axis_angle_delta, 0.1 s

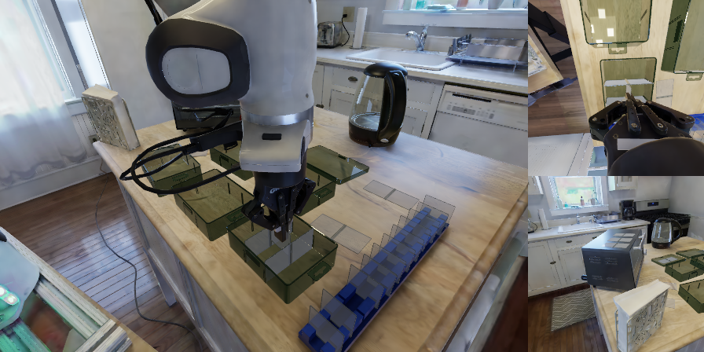R 299 -404 61, 2 -1 -100, 93 -37 3, 2. Camera 9 -560 384, 71 45 -54, 52 -85 -4

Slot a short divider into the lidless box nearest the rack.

position: -0.1 0.2 -0.4; rotation: 0.29 -0.95 0.08 0.1; gripper: 0.0
